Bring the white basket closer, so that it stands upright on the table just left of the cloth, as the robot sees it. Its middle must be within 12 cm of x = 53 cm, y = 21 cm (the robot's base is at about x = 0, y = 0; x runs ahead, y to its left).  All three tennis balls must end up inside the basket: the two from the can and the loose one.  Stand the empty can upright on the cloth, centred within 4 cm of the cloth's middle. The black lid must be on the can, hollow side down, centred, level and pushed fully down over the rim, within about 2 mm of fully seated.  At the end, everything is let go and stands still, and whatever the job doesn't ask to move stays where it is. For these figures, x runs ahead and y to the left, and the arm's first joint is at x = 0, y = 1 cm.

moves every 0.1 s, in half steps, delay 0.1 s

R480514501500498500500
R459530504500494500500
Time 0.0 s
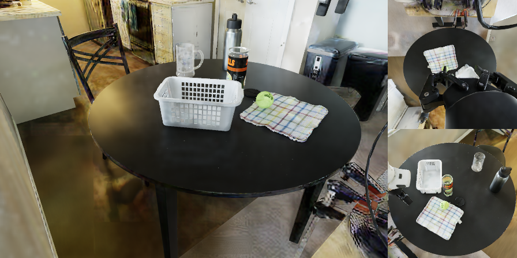C534 R584529410495600503421498439088e658452311

R436546506501490498500
R418556509501484498500
R411560509501482498500
R408558510499480497500
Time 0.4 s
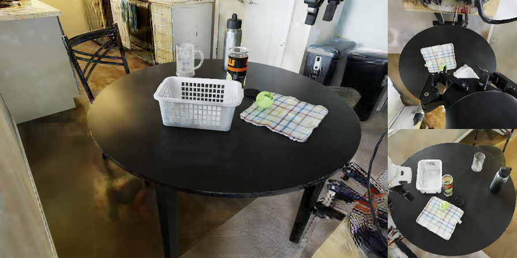C534 R577535411496600503424499435088e655450316

R409556512499476497500
R408552514501474498500
R405550517501470498460
R407550519501466498460
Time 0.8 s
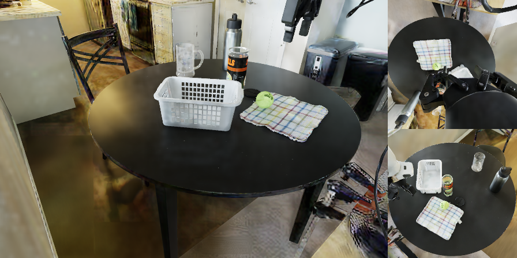C534 R565544411498600503432501427086e647447324

R406550520502466497460
R408550521502466497469
R407550523503466495479
R407550523505466496489
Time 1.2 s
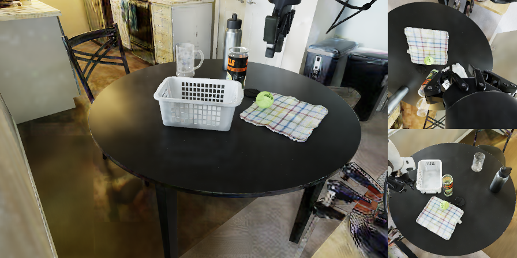C534 R553552411499600503444502417051e638447333

R404550524505466496500
R402550523505468496500
R402548523505470496500
R402548523504472498500
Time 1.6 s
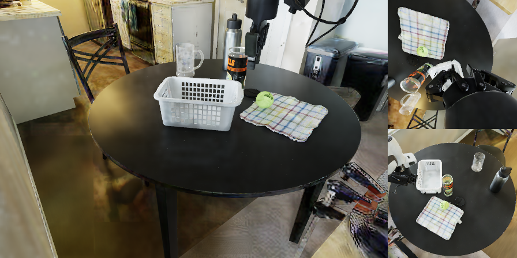C534 R541560413501600504457504410044e629448342

R400548521504472498500
R402546523504472498500
R399548523504474498500
R399548523504476498500
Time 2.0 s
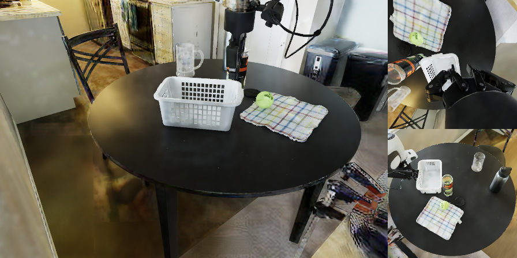C534 R529568414502600506468506405044e619451350

R405546522503478499500
R425534521503482499500
R438532519503486499500
R448528519504488500500
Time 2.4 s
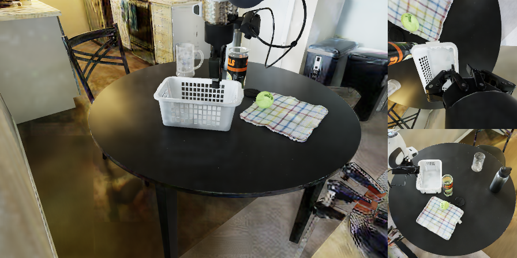C534 R518575415502600506477507403044e610456357

R453526517503488502500
R457524515503488502500
R462520514503490502500
R471512512503492502500
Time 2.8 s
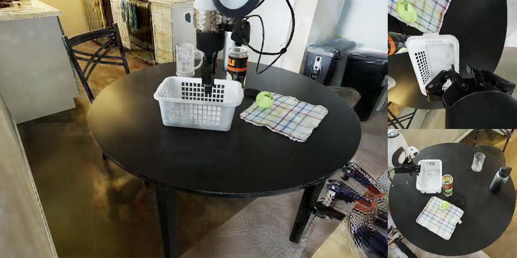C534 R513579416502600507481507402044e605459360

R475510510503494502500
R479510510503494502500
R479512510503494502500
R481514511503494499500
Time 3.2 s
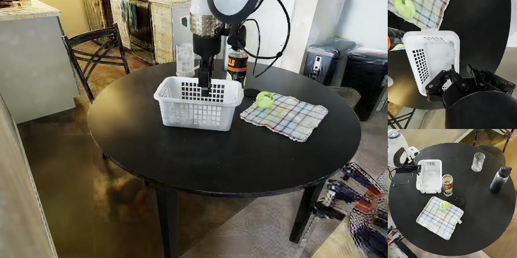C534 R511582416502600507482507402044e603461362

R482514510503494499500
R482508510503494502500
R485504509
R487498509
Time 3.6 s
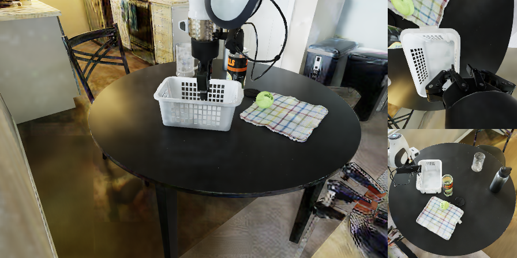C534 R510584417502600507483507402044e602462363

R489496510
R490496508
R490496508
R491496506
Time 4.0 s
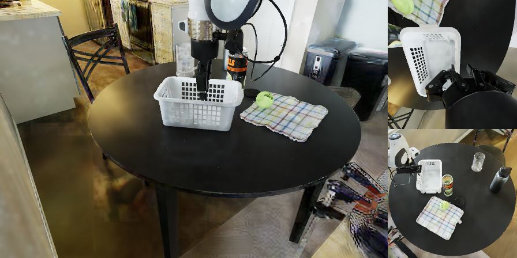C534 R509584417502600508484508402044e602462363

R494498506
R496500502
hold
hold
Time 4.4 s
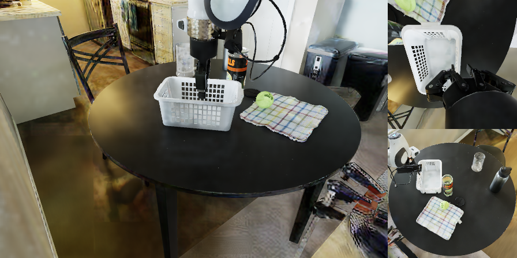C534 R509583418501600508485509402044e602463363

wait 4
R501522503498502499500
R500546504
R500544504
R498552506
R498548506
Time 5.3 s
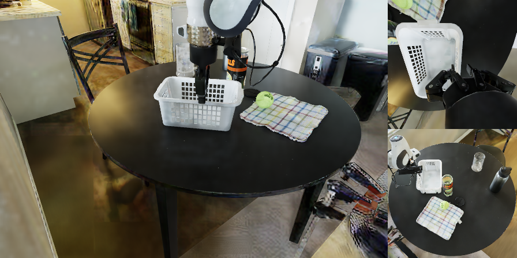C534 R509588418501600508485508401044e600464364

R498544506503504499500
R498538506
R498530503
R498520503
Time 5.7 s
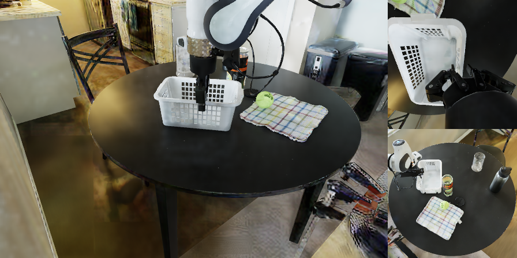C534 R509595418502600508486508401044e597467367

R498516503500506500500
R500514504500506500500
R500516504500506500500
R501518503502506501500
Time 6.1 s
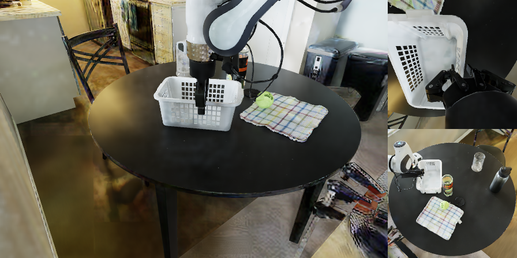C534 R508598418502600508486508401044e596468367

R501518503502506501500
R501512503502506501500
R502506501501506498500
R502502501501506498500
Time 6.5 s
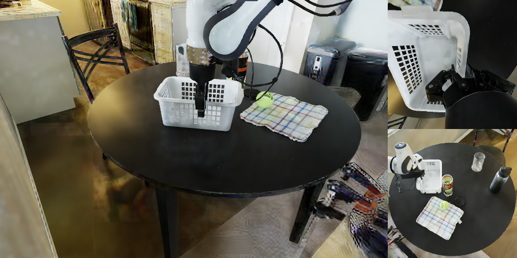C534 R508600419501600508486508401044e595470368

R502500501501506498500
R502500501501506498500
R503500499501506498500
hold
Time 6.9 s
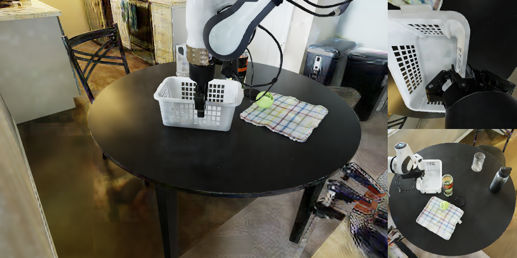C534 R508601419501600508485508401044e595470368

hold
hold
hold
hold
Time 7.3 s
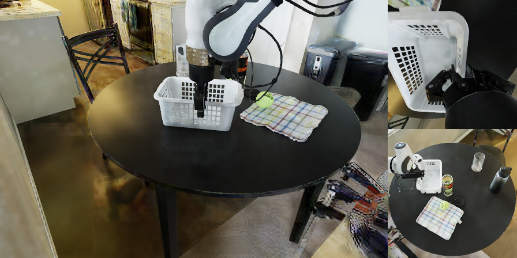C534 R508601419502600508484508402044e595470368

R503498499500500500460
R503498499500500500460
R503498499500500500460
R503498499500500500469
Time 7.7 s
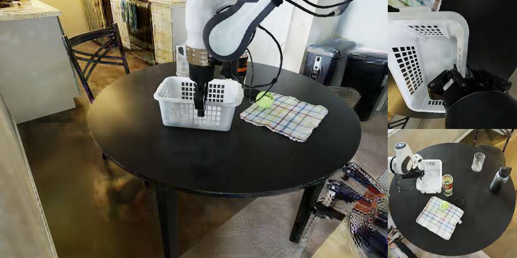C534 R508601419502600508483508402031e595470368

R503498499500500500478
R503498499500500500487
R503498499500500500487
R503498499500500500487
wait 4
R501478487
R502456475500498500490
R511434457500488500490
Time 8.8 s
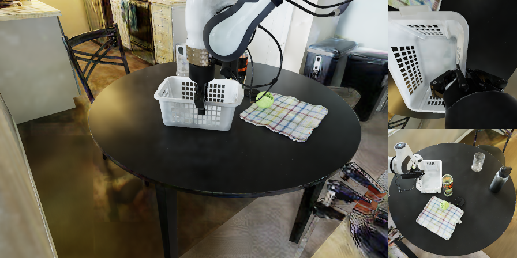C534 R508600419502600508484509402013e595469368

R520418439500480500490
R543428430500468500490
R563444429499458502490
R577466433499450502490
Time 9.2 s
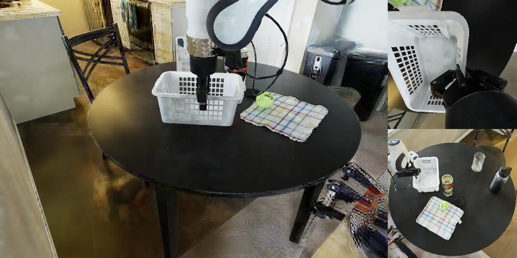C534 R510592412502600509492509401013e600464363

R582482439498446503490
R580490442498446506490
R577494443498446506490
R571498441497446508490
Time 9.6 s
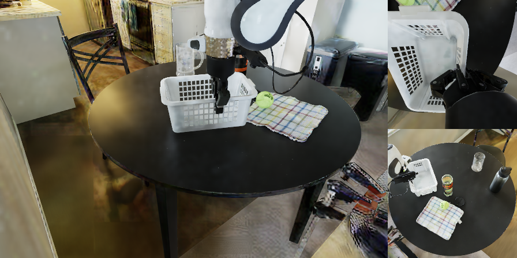C534 R521591404503600509517508402013e607457357

R562500445499450509490
R544498457499460509490
R530506469499470509490
R516512482499476509490
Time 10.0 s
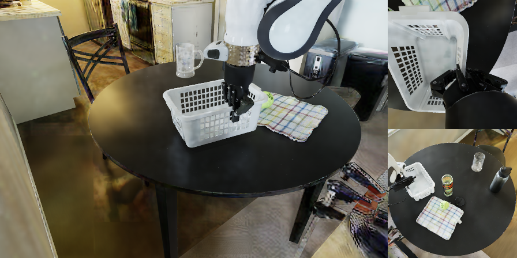C534 R531593396501600508538507408013e613454353

R508516488499480509490
R503516492499482509490
R496512495501484510490
R491512499501488510490
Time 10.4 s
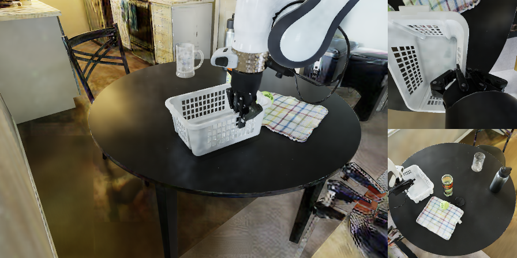C534 R534596394501600507545506411013e614453353

R487514501501490510490
R486516503500490507490
R485518505500490507490
R484516506500490507490
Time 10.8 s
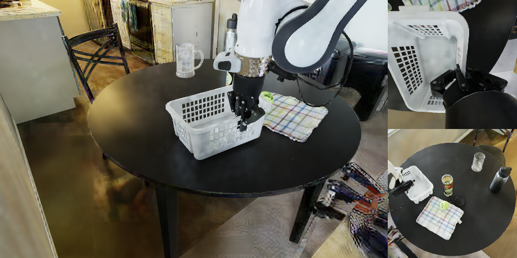C534 R535598392500600507548507412013e613454353

R483512508500492507490
R485508509500492507490
R486506507500494507490
R486506507500494507490
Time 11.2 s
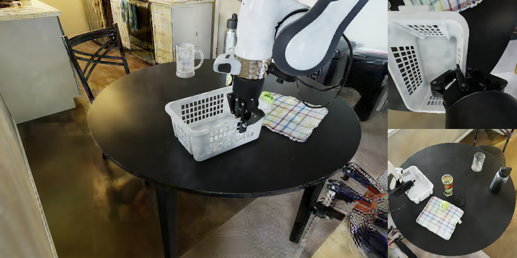C534 R535600392499600508549507413013e612454354

R486506507500494507490
R486506507500494507490
R487504506500496507490
R491502503
R494498498
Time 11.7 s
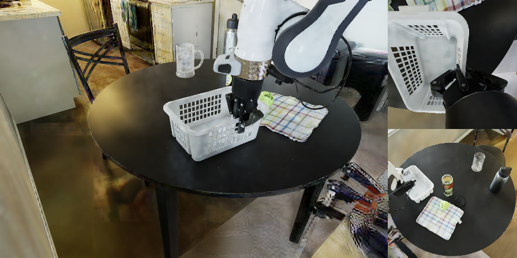C534 R534601393497600508551508414013e612455355

R497498498
R497498498
hold
hold
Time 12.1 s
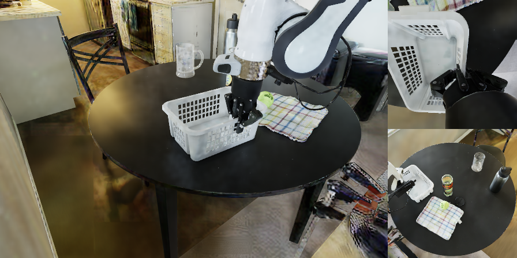C534 R533601393496600508551509415013e612455355

hold
hold
R503498499498500499529
R501498498500500500529
R501498498500500500529
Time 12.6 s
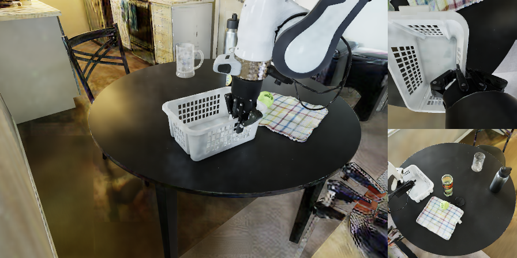C534 R533601393495600508551509415018e612455356

R501498498498500499520
R501498498499500497511
R503498499
R503498499
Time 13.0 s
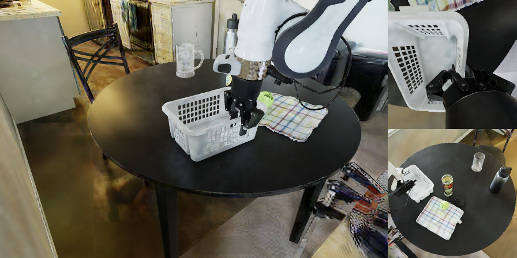C534 R533601393495600508551509415042e612455356

hold
hold
hold
hold
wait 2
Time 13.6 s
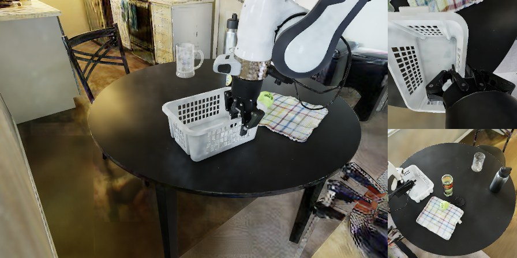C534 R534601393496600507551508415042e612455356

R501470498500502500500
R505444496500506500500
R518406505499516502500
R532376516502526501500
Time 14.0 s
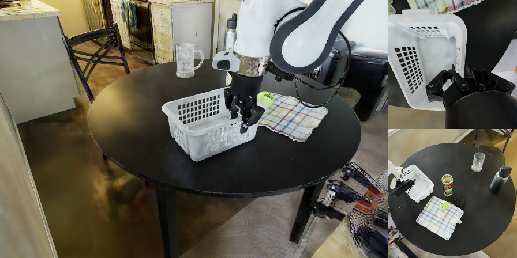C534 R533597393497600506550507413042e614453353

R558376542502542501500
R580388561502554501500
R597424579500566500540
R606458590498576499540
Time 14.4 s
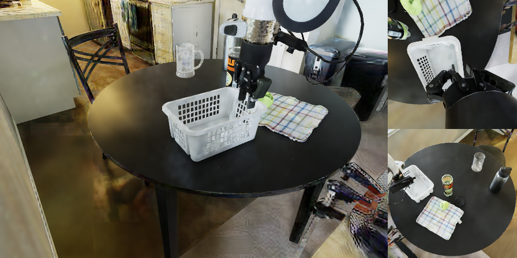C534 R539579399498600506532507406044e624449344

R601490598498580499540
R593508603497582501533
R580524609497584501524
R569534614496584500515
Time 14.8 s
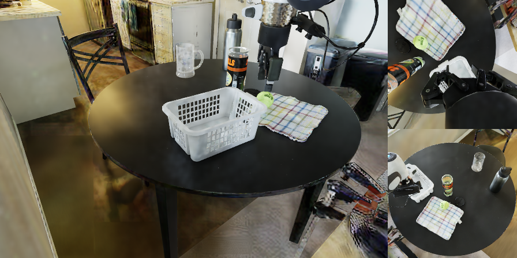C534 R554575414500600506495506400077e629448343

R555548621494584501506
R544558631494582501500
R537570638494582501500
R531578644496582500500
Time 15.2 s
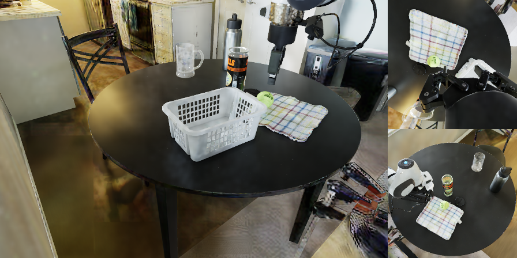C534 R565578430501600503456503410088e628449350

R524580639497580501500
R520582635499580502500
R515576617499572502500
R510570602501564503500
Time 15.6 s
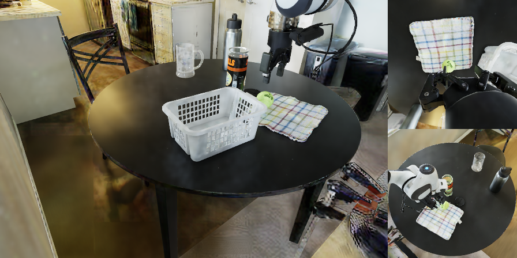C534 R570586447502600499426501433088e623454364

R505558577501552503500
R501548558503542502500
R498536539504528500500
R498528529504518500500
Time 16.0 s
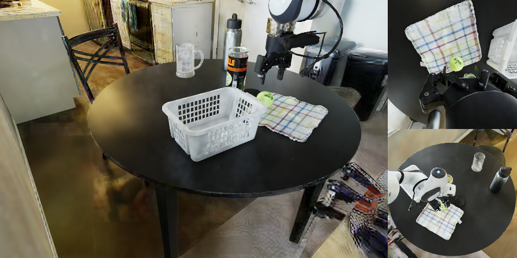C534 R572592456500600497413499451088e620459372

R498522522504512500500
R499520521504510500500
R500520519504508500500
R502522518504508500500
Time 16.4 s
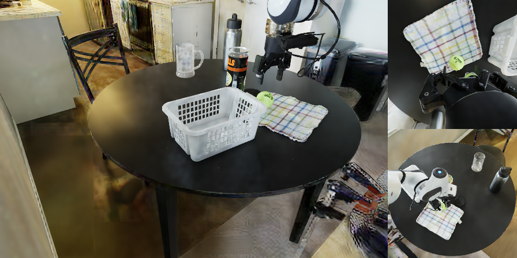C534 R571593457500600498411499455088e619460373

R502520516503506499500
R502516511
R500508507
hold
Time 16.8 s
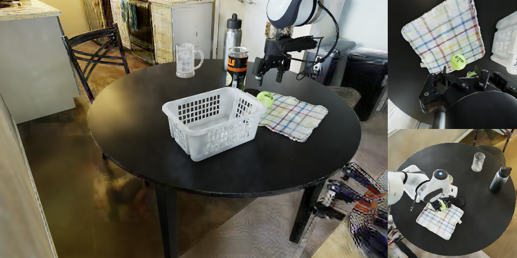C534 R572596459500600499409499458088e618461375

hold
R499496497
R502496497
R502496497
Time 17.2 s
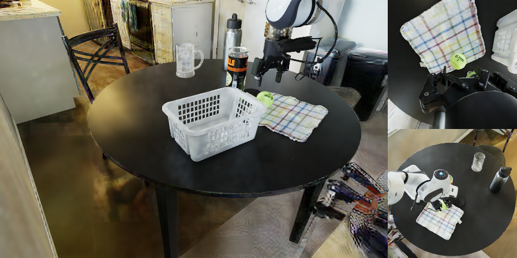C534 R571596460500600499409499458088e618462376

R504496498
R504496498
R504496498
R504496498
R502496497
R502496497
R502496497
R502498497
R502498497
R503498495
R503500495
R502526494
R499552494
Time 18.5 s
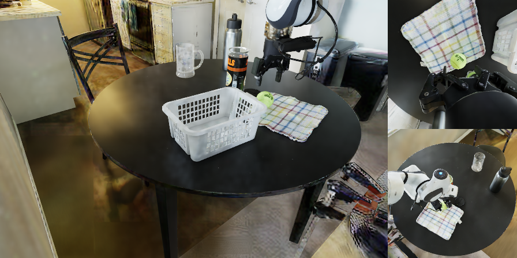C534 R571595460500600499409500458088e618461375

R498550496
R493562503
R492566509
R492566512
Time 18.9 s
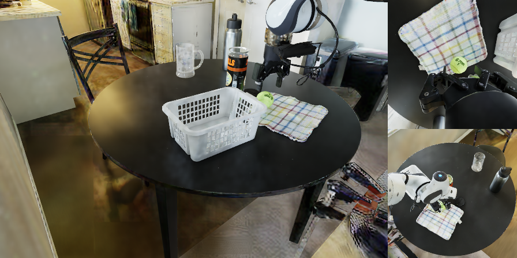C534 R572600458501600498409500458088e617462377

R492562512
R491554513
R491540513
R490534515
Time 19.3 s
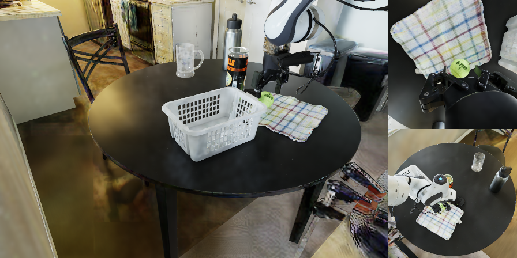C534 R572607457501600498409500458088e615465380

R490532515
R490532515
R490536515
R490538515
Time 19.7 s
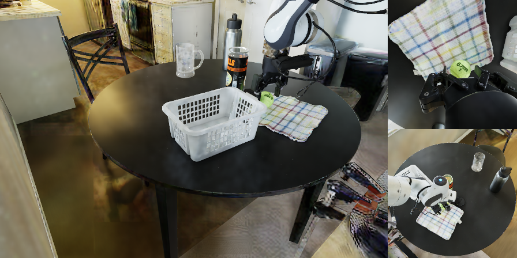C534 R572609457501600498409500458088e615466381

R489532517
R489526517
R489520517
R489518517
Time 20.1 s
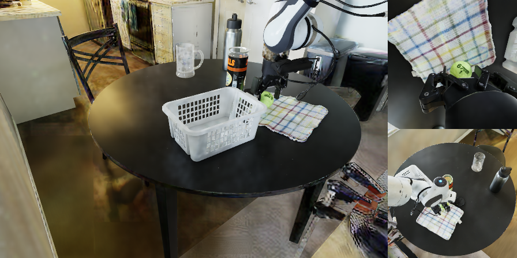C534 R572612457501600498409500458088e614468382

R489516517
R490516515
R493512510
R496508507
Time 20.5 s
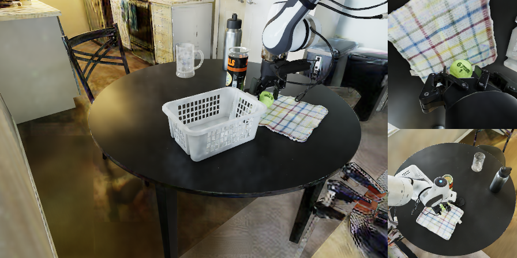C534 R571613458500600499409500458088e613469383

R498502503
hold
R501496498
R502496497
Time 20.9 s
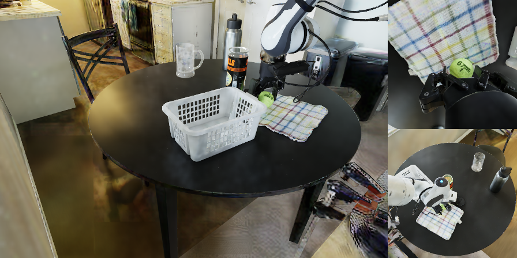C534 R571614459500600499409500458088e613470384

R502496497
R502496497
R502496497
R502496497
R502496497
R502496497
R502496497
R502496497
R502496497
R502496497
R502498497
R503498495
R503500495
R502500497
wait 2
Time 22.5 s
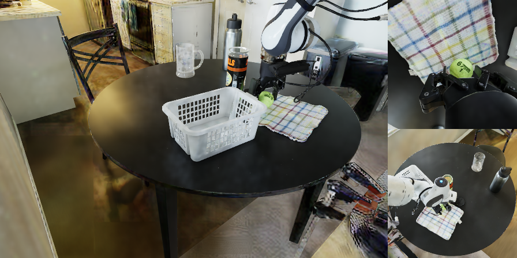C534 R571614459500600499409500458088e613470384

hold
R500500500500500500460
R500500500500500500460
R500500500500500500460
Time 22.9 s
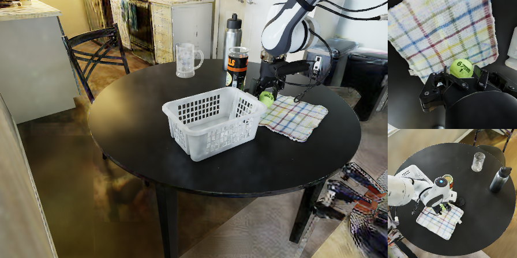C534 R571614459500600499409500458085e613470384

R500500500500500500460
R500500500500500500460
R500500500500500500460
R500502500500500500460
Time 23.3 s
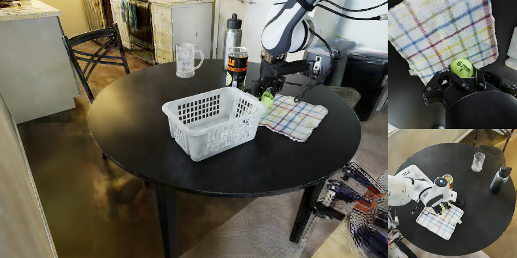C534 R571614459500600499409500458062e613469384

R500502500500500500460
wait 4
R496474495501498498490
R489446491
R472408473502496497490
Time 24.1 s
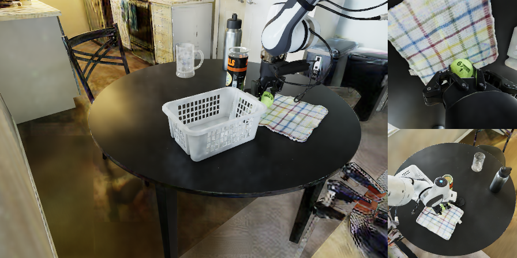C534 R571613459500600499409500458062e613469383

R457376453502496494490
R444362433503496492490
R437360421503494492490
R432372411503494492490
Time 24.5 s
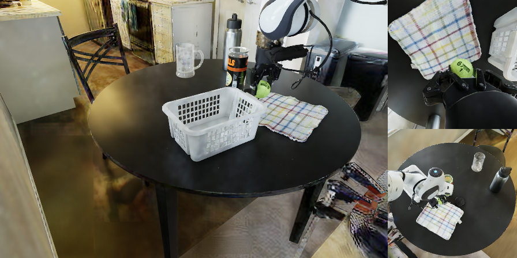C534 R563598454502600501410502456062e614462374

R429386407504494491490
R432418413503496492490
R435444420503496492490
R440464428503496492490
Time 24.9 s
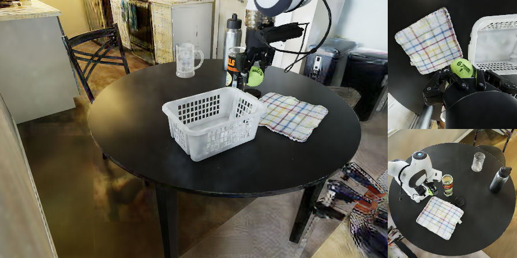C534 R551582440505600503411505454062e616456363

R459478450502496494490
R457494453502496494490
R452504452502496494490
R441510443503496492490
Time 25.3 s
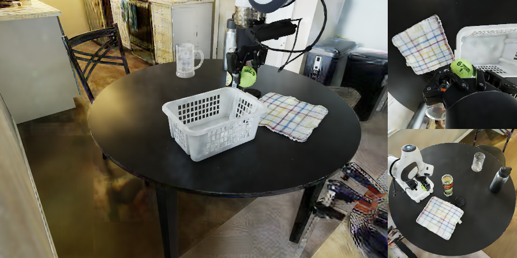C534 R543579431507600504412508452062e615455359

R448512455502496494490
R449530457502496494490
R450548463502496494490
R446564465502498494490
